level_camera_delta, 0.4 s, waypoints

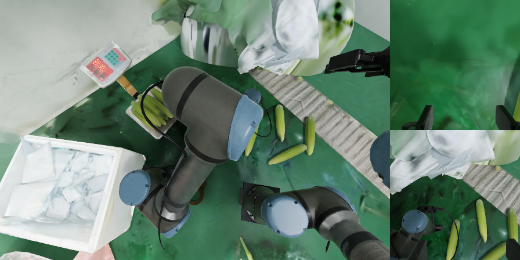R 348 331 247, 6 88 48, 99 2 -15, 87. L 201 901 335, 0 100 1, 98 1 -18, 72. Camera 1003, -7 95 30, 100 8 0

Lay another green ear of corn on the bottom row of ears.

R500500500500500500501 L612526430498522500499
